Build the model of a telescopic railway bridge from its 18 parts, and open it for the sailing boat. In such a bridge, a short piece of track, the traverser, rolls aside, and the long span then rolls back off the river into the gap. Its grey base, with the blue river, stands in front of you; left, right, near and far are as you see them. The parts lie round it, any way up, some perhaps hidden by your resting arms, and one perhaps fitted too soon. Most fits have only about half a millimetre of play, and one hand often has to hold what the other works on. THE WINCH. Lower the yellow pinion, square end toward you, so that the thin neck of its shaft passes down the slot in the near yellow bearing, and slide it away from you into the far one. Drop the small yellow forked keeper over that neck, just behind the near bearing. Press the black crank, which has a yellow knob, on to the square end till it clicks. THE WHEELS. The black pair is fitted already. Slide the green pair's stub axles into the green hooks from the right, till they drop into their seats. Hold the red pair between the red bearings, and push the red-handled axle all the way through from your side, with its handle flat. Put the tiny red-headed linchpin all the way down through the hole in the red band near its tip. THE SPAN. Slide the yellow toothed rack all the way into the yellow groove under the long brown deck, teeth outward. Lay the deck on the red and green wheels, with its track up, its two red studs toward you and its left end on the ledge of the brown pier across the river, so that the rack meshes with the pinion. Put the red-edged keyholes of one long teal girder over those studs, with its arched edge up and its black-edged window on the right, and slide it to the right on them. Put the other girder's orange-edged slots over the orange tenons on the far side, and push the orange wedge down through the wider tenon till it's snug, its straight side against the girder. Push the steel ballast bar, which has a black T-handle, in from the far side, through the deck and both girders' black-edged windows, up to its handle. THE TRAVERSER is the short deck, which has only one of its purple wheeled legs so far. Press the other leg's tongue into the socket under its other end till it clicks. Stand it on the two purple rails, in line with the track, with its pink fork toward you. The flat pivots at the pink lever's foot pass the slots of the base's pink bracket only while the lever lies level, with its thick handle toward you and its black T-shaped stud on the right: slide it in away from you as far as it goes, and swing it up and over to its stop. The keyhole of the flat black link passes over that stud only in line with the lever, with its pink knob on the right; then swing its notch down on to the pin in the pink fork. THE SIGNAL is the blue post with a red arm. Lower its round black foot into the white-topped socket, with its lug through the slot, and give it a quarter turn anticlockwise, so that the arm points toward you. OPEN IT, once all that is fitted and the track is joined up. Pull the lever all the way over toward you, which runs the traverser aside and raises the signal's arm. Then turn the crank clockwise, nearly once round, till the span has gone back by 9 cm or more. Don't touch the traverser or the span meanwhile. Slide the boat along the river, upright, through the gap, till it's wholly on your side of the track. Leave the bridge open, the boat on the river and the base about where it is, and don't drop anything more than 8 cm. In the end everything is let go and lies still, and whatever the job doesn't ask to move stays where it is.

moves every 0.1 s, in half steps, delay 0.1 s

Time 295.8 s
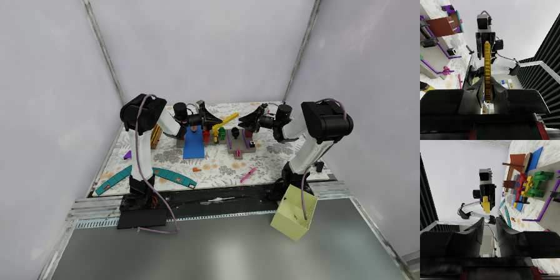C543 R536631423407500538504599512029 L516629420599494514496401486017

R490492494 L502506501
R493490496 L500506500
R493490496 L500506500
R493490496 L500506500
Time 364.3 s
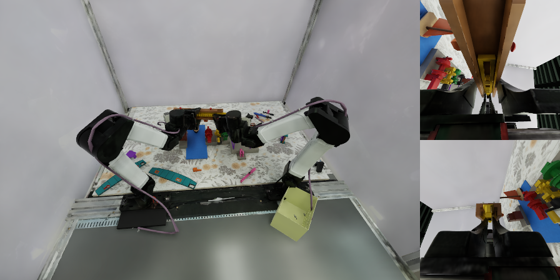C543 R509625428476514596505599487010 L488628436524511596493401513048

R494502495 L504502498
R495502496 L504502498
R495502496 L504502498
R495502496 L504502498
R495502496 L504502498
R497502497
R497502497
R497502497
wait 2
R496500499500498497500
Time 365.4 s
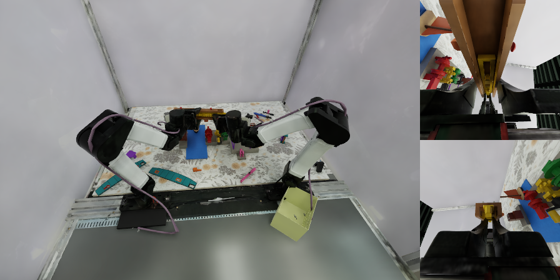C543 R508625427475514596505599487010 L488627435525511596493401513048

hold
R493498502498502496500
R489498504
R486498504 L496502502
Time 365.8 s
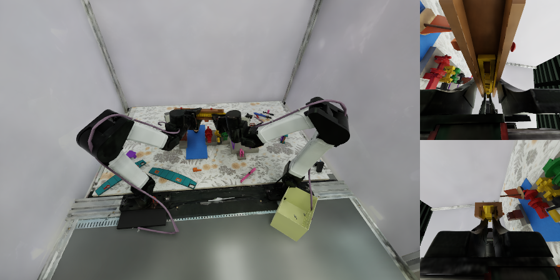C543 R507625427474515595506599487010 L489627435526511596493401513048

R488500505 L496504502
R489502507 L495504503
R491502508 L492504503
R496502507 L492504503
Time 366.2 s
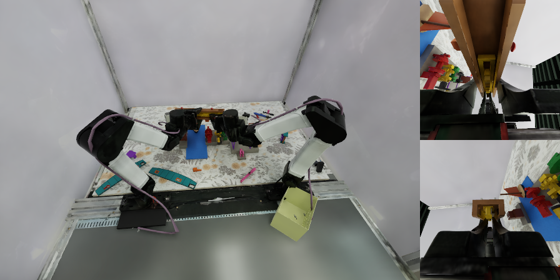C543 R504625427473515595507599486010 L490627435527511596492401513048

R503502505501506498500 L490504505
R507500504501506498500 L490504505499496504490
R509500505500508500500 L490504505499496504490
R509500505500508500500 L490504505499496504490
R509500505500508500500 L492504503
R507500504500506500500 L493504502
R507500504 L496504502
R507500504 L497504500
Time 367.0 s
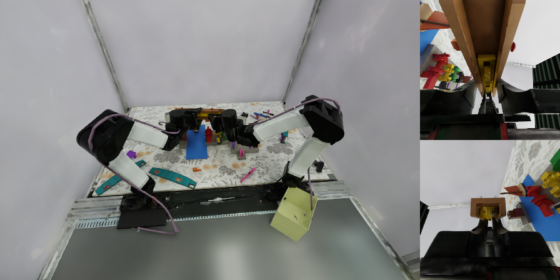C543 R503625427472515595507599486010 L490627435528511596492401513048

R507500504 L497504500
R507500504 L497504500
R506500505 L497504500
R505500504 L497504500
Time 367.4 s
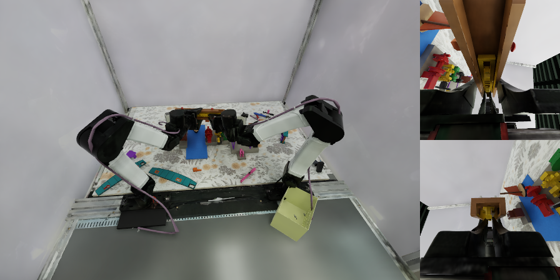C543 R503625427473516595507599486010 L490627435528511596493401513048

R505498504
R505498504
R505498504
R505498504
R505498504
R505496504
R505496504
R503496503
R503498503
R503498503
R503498503
R503498503
R500498500
R497498500
R492498501
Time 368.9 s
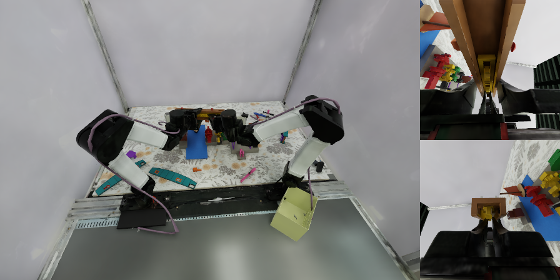C543 R503625427473516595507599486010 L490627435527511596493401514048

R485500503
R486500501
R483500501 L504502498
R480500499 L507502498
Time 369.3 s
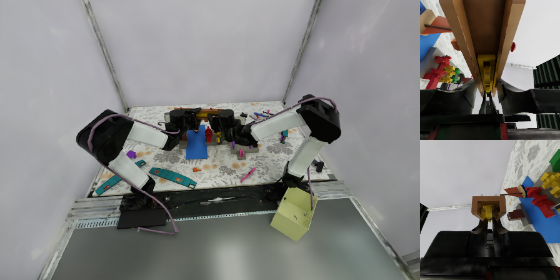C543 R502625428476515596508599486010 L488627435525511596493401513048

R481500497 L507500498
R476500498499494502500 L508500497
R474500496499492502500 L510500495
R474500496500492503500 L510500495
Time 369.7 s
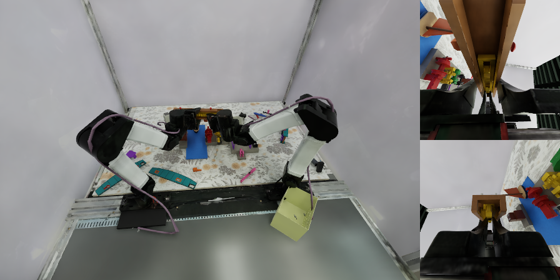C543 R501626429477515596508599486010 L488627436524511597493401513048

R478500495500492503500 L510502495
R482500493500492503500 L508500497
R485500493499492502500 L508500497
R484498494499492502500 L508500497
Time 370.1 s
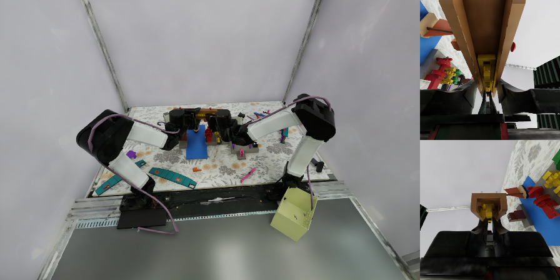C543 R500626429478515596508599486010 L488628436524512596493401514048

R484498494499490502500 L507500495
R484498494500490503500 L505500497
R485498493499492502500 L505500497
R487498494499492502500 L505500497
R488498495499494502500 L505500497
R491498495499494502500 L504500498
R493500496
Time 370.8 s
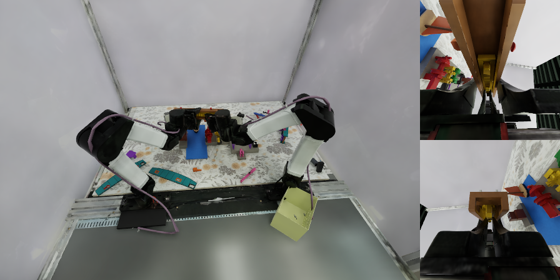C543 R499626429476515596508599486010 L489627435526511596493401514048

R497500497
hold
L496502502
L496502502
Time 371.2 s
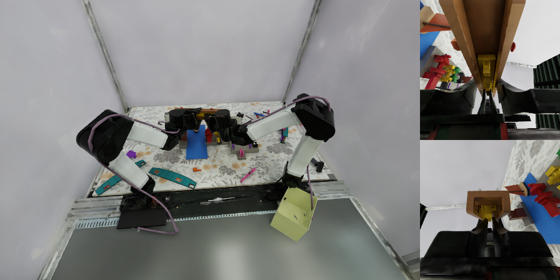C543 R499626429474516595508599486010 L489627435527511596493401514048

L495502503
L495502503
L495502503
L495502503
L495502503
L495502503
L495502503
L495502503
L496502502
L496502502
R497500500 L496502502
R496500502
R493500502
R490500502
R490500502
R493502502
R493502502
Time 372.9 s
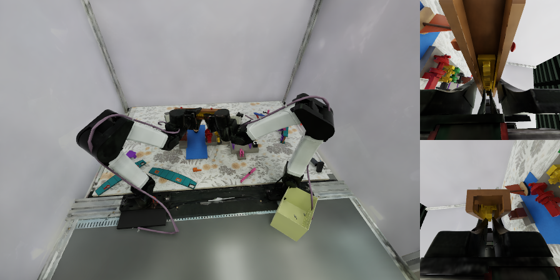C543 R498626429474516595508599486010 L489627435526511596493401513048

R493502502
R494502500
hold
L504502498
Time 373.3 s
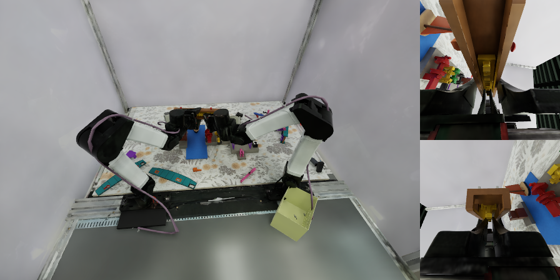C543 R498626429475516595507599486010 L488627435525511596493401513048

L504502498
L504502498
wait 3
R501500498
R503498500
hold
hold
R503498500500500500514
R503500500500500500506
R503500500
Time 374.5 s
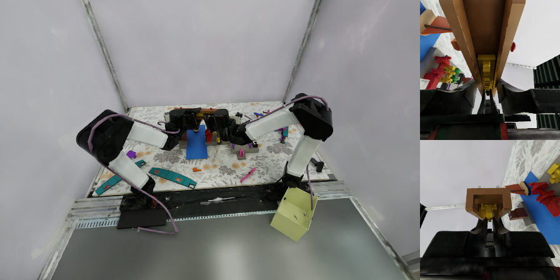C543 R497626428473516595508599485020 L489627435527511596494401514048

R507498504500502500495 L496500502
R509500505 L492498503
R509500505 L492498503
R509500505 L493498502
R509500505 L496498502
R507500504 L496498502
R507500501 L495498503
R507500501 L496498502
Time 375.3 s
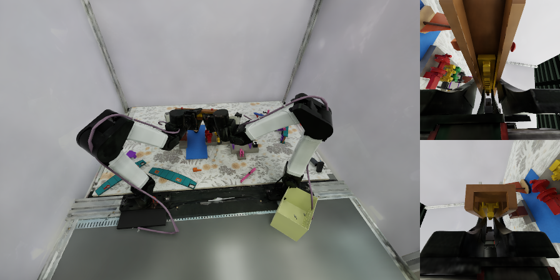C543 R496626428473516595507599486016 L489628435527512595494401514048

R507500501 L496498502
R506500500
R504502501
R504502501
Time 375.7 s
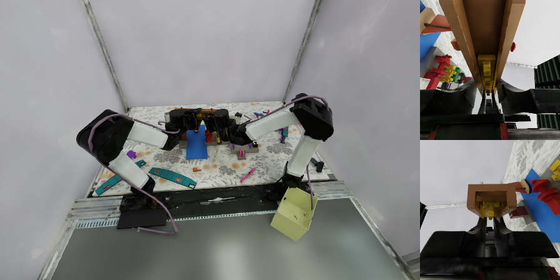C543 R497625428473516595507599486016 L489628435527512596494401514048

R504502501
R504502501
R504504501
R504504501
R504504501
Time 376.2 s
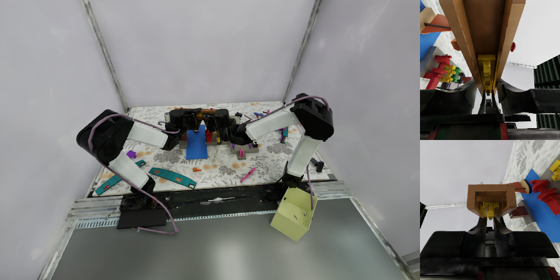C543 R497625428473516595507599486016 L489628435527512596493401514048

R503504500
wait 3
R502502491
R504500483
R507498467
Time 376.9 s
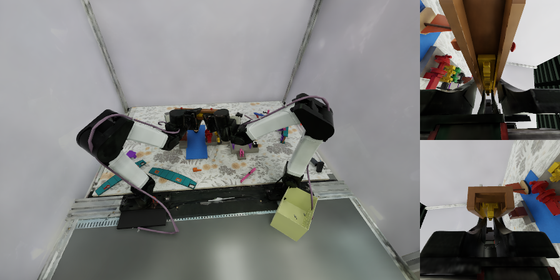C543 R498626428474516595507599486016 L489628435527512596493401514048

R508494454
R508500441497496497500
R508506438497494495500
R514528446492486488504
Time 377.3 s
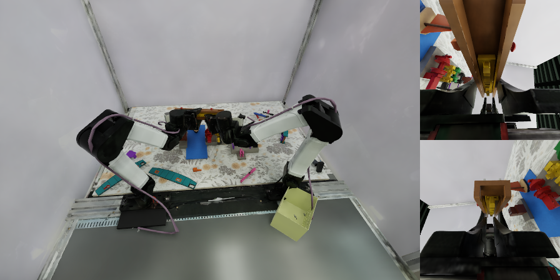C543 R500623422473515595506599486016 L489628435527512596493401514048

R516550451490480481500
R523572451485474469509
R524582447481466460506
R532588451478466455511
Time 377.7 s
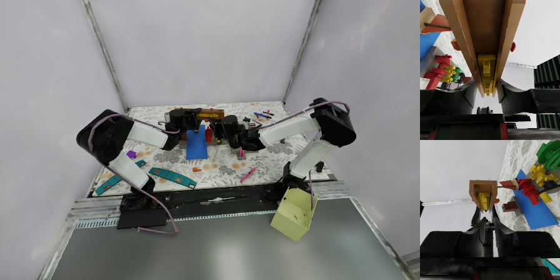C543 R505629416468522592515597483024 L489628435527512596493401514048

R542592457475468452507
R535582469480474459505
R543584487475480465510
R548584499469482471510
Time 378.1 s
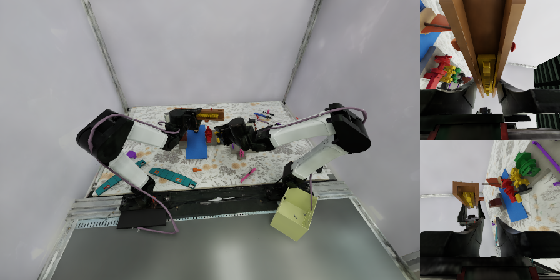C543 R512637412464534587532592477033 L489628435527512596493401514048

R554584507467484477507
R552572519464484493508 L495502493500502500490
R546562526462484507508 L488502490501504498490
R526546519467484511506 L489504488
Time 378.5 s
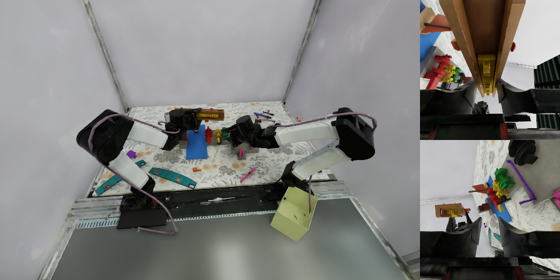C543 R525646419467548581535586463047 L489628435526512596494401514048

R516526524472480523507 L484504476503512497490
R506510526476474534507 L478500468505518497490
R511494539481470544511 L485502450511530496490
R513478546490466549507 L501500438515540497490
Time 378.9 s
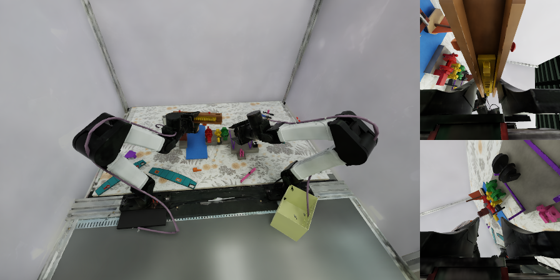C543 R534649427462554575523584451055 L485631431531513594493401516048

R495458533500452550511 L537496432518552500490
R485442521511444549507 L563492430520560501490
R474436506517436541505 L585482438521560500490
R464428498523434535500 L597482446520558498490
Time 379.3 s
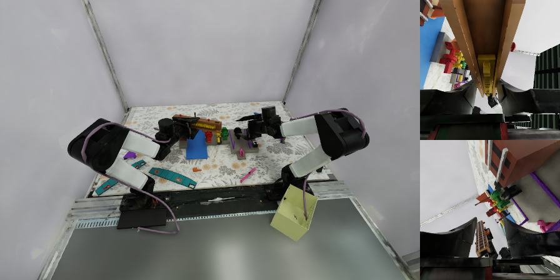C543 R540648434444548568510585449066 L490632422551507586494401511048

R461430493525440526500 L583492458516546500490
R458428493529442522500 L590486469515542497490
R461434490530444518500 L591470486518534492490
R465444491527448515500 L592460497519530490490
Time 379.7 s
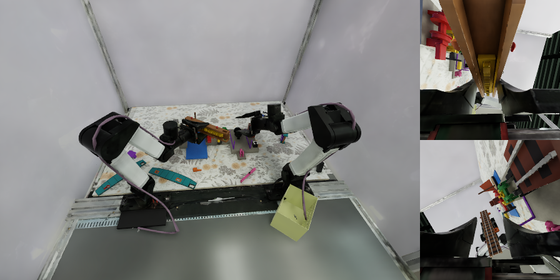C543 R537642434427537557511589456066 L502635417567507574497401512048

R462446489528446513500 L590456512519522487490
R459448483528442513500 L581456519517514483490
R463456484525450511500 L557460520515508486490
R462458480525448511500 L541466520512504486490
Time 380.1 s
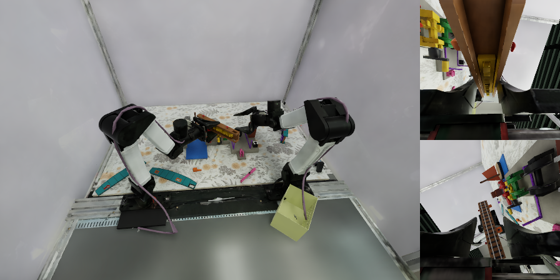C543 R533638434415530544514593465066 L515634418575502566495400508048

R461460475526444512500 L527466518510500488490
R455460472528438513500 L520468517509498489490
R457466471525438514500 L513474516505496491490
R464474469519448511500 L508478512504498493490
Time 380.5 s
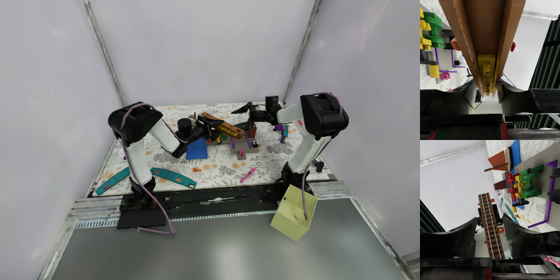C543 R529634433407523530516596478066 L517633419575498566493400506048

R467476464518448513500 L507478511505498494490
R473478467520450514500 L507478511505498494490
R477480472517456514500 L507478511505498494490
R478482473515458513500 L507482511505498494490
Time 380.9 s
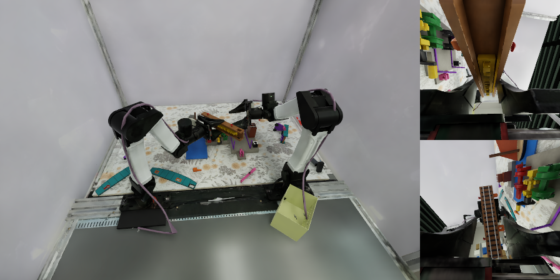C543 R526632431403518516516598488066 L517631419575497566491401505048

R481482473514460515500 L505490507
R476484479512468513500 L503498503
R473488482508474509500
R475492483506480508500
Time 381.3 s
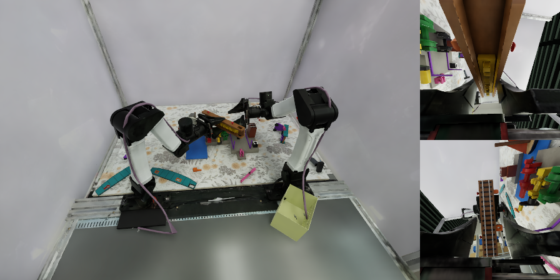C543 R524631430401514507514599493066 L518630420574494567489401503048

R479488487505482507500
R485488493505484507500
R488488492503486508500
R488488492503486508500
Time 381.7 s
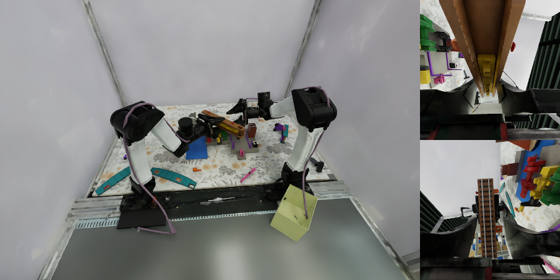C543 R523631429401514506514599494066 L518630420574494567489401503048

R489488491502486507500
R491492489502486507500
R492494491502488504500
R494490495502490504500
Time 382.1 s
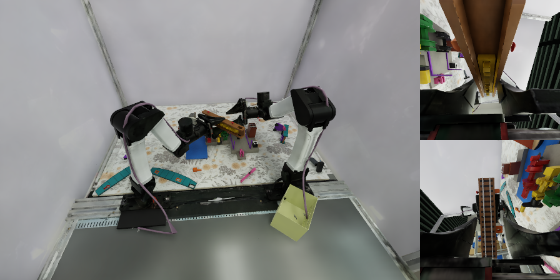C543 R522631429401512502512599495066 L518630420574494567489401503048

R497490497503494503500
R498496499
hold
R500504500
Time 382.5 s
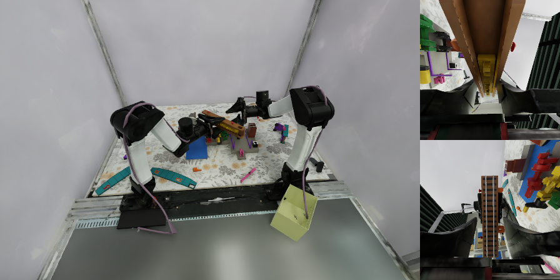C543 R522629428401510499510599497066 L518630420574494567489401503048

R500504500
R500504500
R500504500
R500504500
R500504500
R500504500
R500504500
R500504500
R500504500
R502504501
R502504501
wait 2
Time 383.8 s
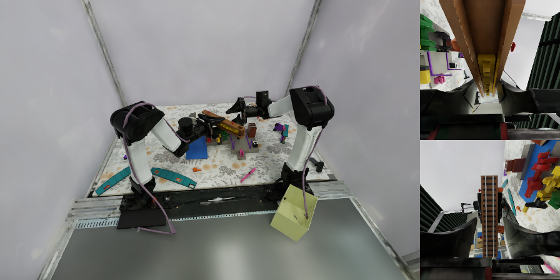C543 R521630428401511499511599497066 L518630420574494567489401503048

hold
R493504502
R485504503
R466506503
R451504502
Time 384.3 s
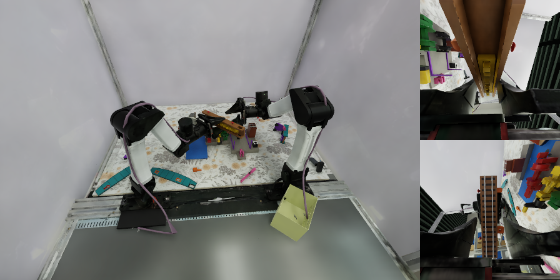C543 R520631428401511499511599496066 L518630420574494567489401503048

R445502506
R450496510
R459492515506504502500
R473486516506504502500
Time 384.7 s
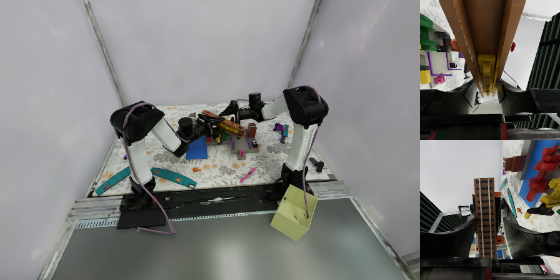C543 R512633427401512497513599494066 L518630420574495567490401504048

R474486515506504502500
R476484516506504502500
R474484515506504502500
R474484515507502504500
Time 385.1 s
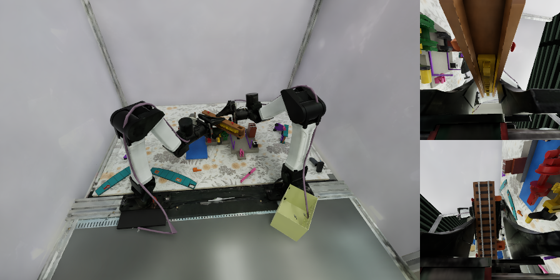C543 R509634427401513498513599494066 L518630420574495567490401504048

R480484514506502505500
R481484513506502505500 L498496499
R480482511506502505500
R482482511505502504500 L498496499
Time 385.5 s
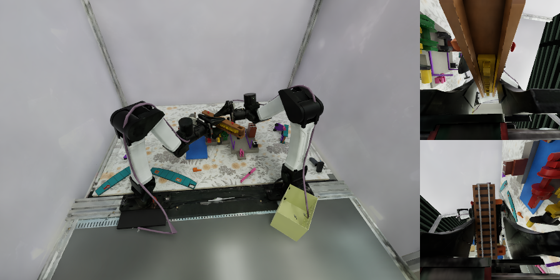C543 R507634427401513498513599494066 L518630420574495567490401504048

R485482511506502502500 L498496499
R490482512507502504500 L498496499
R492482512506502505500
R494482510505502504500
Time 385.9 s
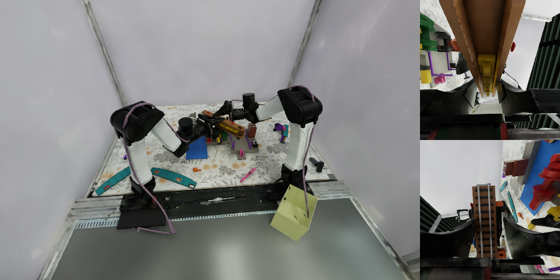C543 R506634427401513498513599495066 L518630420574495567490401504048

R494482510505502504500
R495484509505502504500
R496486507505502504500
R497492503
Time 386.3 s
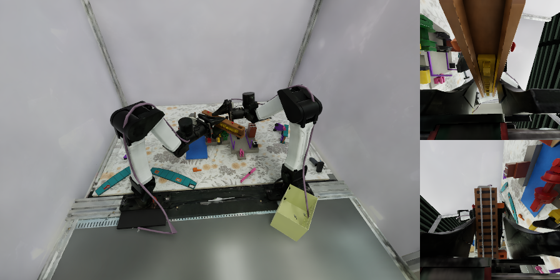C543 R505632429401512499512599496066 L518630420574494567489401504048

R499496502
hold
hold
hold
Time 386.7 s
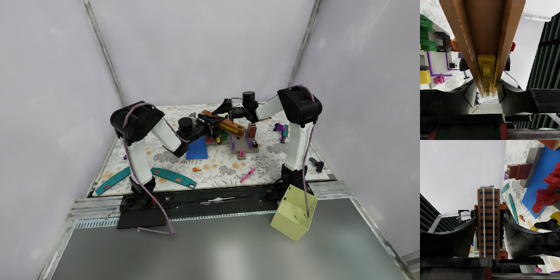C543 R505632429401511500511599497066 L518630420574494567489401504048

hold
R500502500500500500460
R500502500500500500460
R500502500500500500460
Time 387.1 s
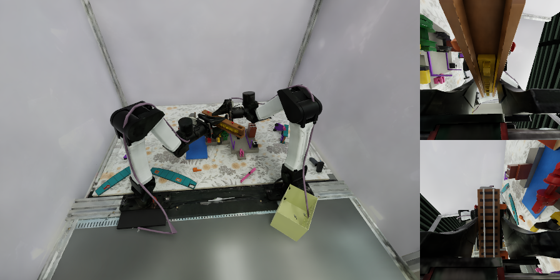C543 R505632429401511500511599496048 L518630420574495567489401504048

R501502498501500498460
R501502498501500498460
R500502500501500498460
hold
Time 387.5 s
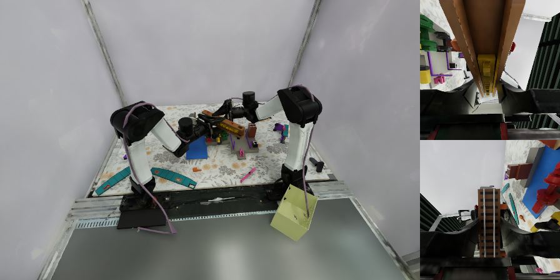C543 R505632429401511500511599497048 L518630420574495567489401504048

hold
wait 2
L500500500500500500515
L500500500500500500515
L501502498500502500514
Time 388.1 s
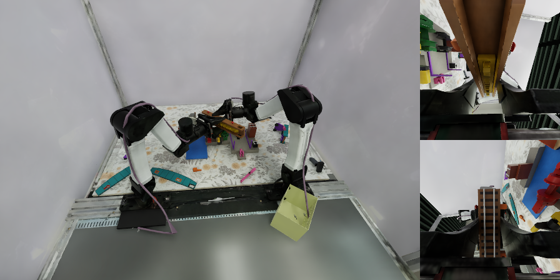C543 R505632429401512500512599497048 L518629420574493567488401503060

L501508498
L501510498
L501508498
L501508498
L503508500
L503508497
L503508497
L504508498
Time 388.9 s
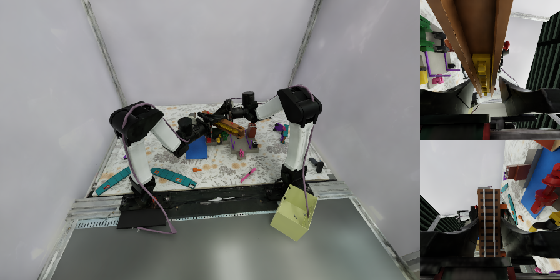C543 R505632429401512500512599497048 L518629420574493567488401503062

L503508500
L502508501
L500508503
L500508503
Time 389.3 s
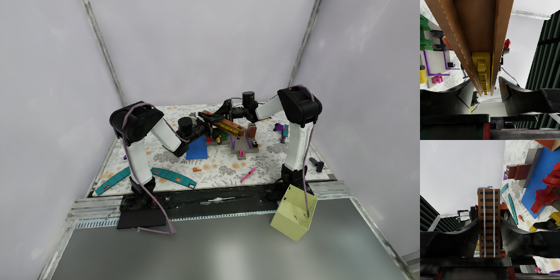C543 R505632429401512500512599497048 L518629419575493566488401503062

L500508503
L499508504
L499508504
L499508504
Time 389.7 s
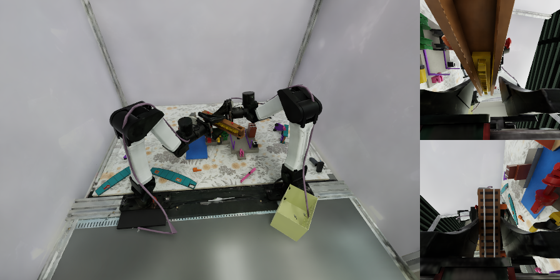C543 R505632429401512500512599497048 L518629419576493565489401503062

L499504504
L499502504
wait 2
L493502496
L484504491
L469506478499498502500
L453506465
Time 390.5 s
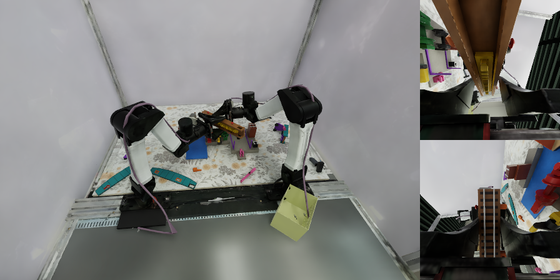C543 R505632429401512500512599497048 L518631418576496565490401505062

R496502502505500497490 L440494462496498502500
R492504503512500495490 L435488465493496505500
R484510510525498487490 L425490470480496511500
R473514516537496482490 L420504471465496520500
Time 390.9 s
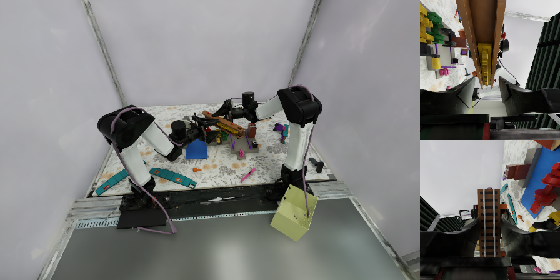C543 R505633429401514500514599499048 L509628414574496568490401505062

R466514524546494477490 L411522471447496525500
R466522524550494472490 L411544468436494529500
R470534522549492468490 L417566468424494530500
R473544522546492465490 L422566468421492527500
